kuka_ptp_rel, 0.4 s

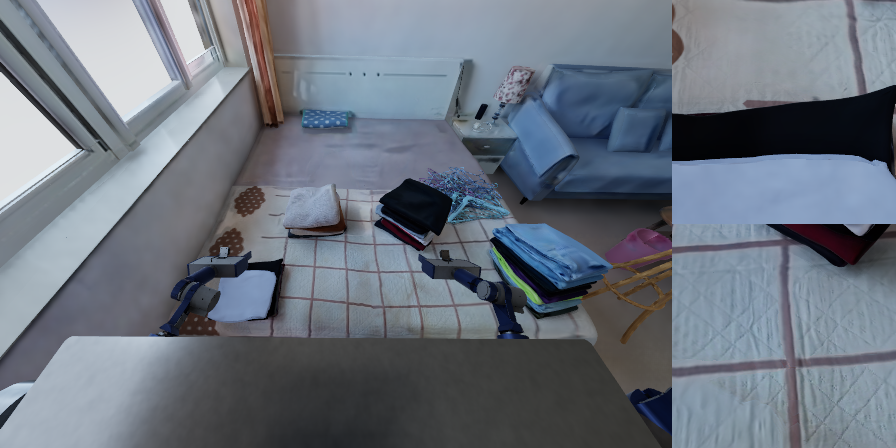R joints -102 79 102 -102 23 46 -12, 569 -391 264, 73 1 -68, -1 -100 -2, 86. L joints -77 -89 105 -104 17 44 -21, 571 371 270, 75 -2 -66, -1 -100 3, 86. Torso joints 600. Base. Camera 116 0 1000, 65 -1 -76, 0 -100 2

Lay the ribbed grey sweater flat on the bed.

SET_base({forward 8.9, left 18.3, turn_left 0.30})
